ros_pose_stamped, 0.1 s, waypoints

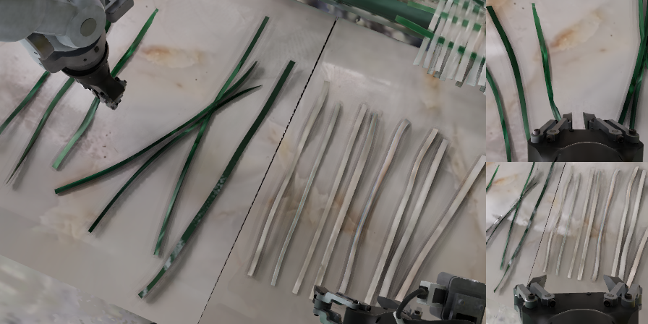R 282 -128 157, 29 34 -90, 23 -93 -28, 89. L 441 305 49, 0 1 -100, -30 -95 -1, 18. Camera 173 -28 956, 27 11 -96, 37 -93 0
right_pose: {position: {x: 0.2824, y: -0.1284, z: 0.1570}, orientation: {x: -0.970, y: -0.089, z: -0.163, w: 0.159}}
right_gripper: {position: 0.0890}
left_pose: {position: {x: 0.4406, y: 0.3054, z: 0.0492}, orientation: {x: -0.988, y: 0.154, z: -0.001, w: 0.005}}
left_gripper: {position: 0.0183}

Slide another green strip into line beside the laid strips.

right_pose: {position: {x: 0.2822, y: -0.1290, z: 0.1570}, orientation: {x: -0.969, y: -0.090, z: -0.163, w: 0.159}}
right_gripper: {position: 0.0893}
left_pose: {position: {x: 0.4240, y: 0.2910, z: 0.0494}, orientation: {x: -0.986, y: 0.165, z: 0.001, w: 0.005}}
left_gripper: {position: 0.0180}
